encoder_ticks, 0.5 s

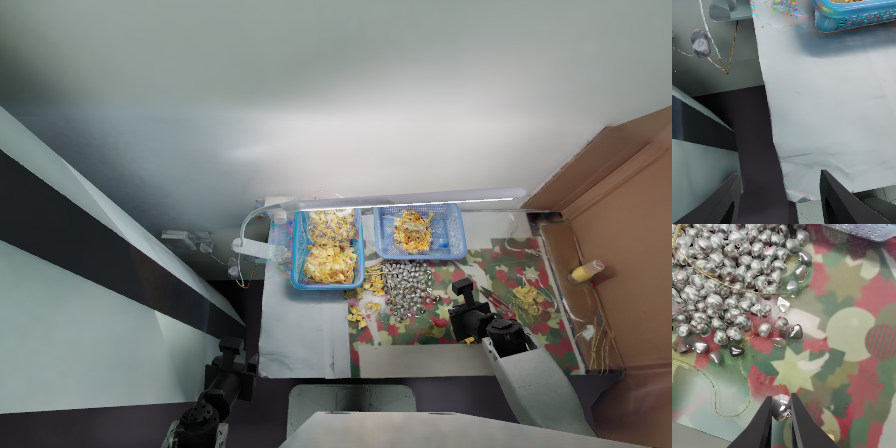R joints 27 -19 6 98 -3 -39 13, 351 -246 93, 46 18 -87, 34 -94 -1, 12. L joints -50 10 5 -113 3 23 10, 230 275 152, 63 -11 -77, -16 -99 0, 49. Torso joints -45. Base. Head 0 63. Camera 160 61 979, 45 0 -89, 1 -100 0
2354,1832,2121,3167,2014,1607,2198,12,1482,2162,2101,761,2080,2313,2157,49,-45,0,0,2048,2048,2766

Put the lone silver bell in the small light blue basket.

2248,1850,2122,3094,2005,1569,2204,6,1482,2162,2101,761,2080,2313,2157,49,-45,0,0,2048,2048,2766
